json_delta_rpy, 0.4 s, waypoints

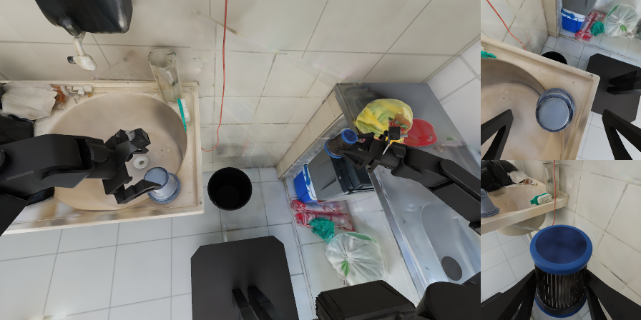R 409 -263 158, 57 76 -32, 80 -60 -1, 50. L 372 292 180, 19 -55 -81, -95 -32 0, 97. Camera 184 153 623, 39 -17 -90, -13 -98 12

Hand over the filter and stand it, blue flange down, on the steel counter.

{"right": {"position": {"x": -36.4, "y": -110.8, "z": 13.0}, "rotation": {"roll": -0.3, "pitch": 0.2, "yaw": -18.7}, "grip": 0.39}, "left": {"position": {"x": -19.3, "y": 59.8, "z": -4.7}, "rotation": {"roll": 0.3, "pitch": -0.3, "yaw": 4.9}, "grip": 0.98}}
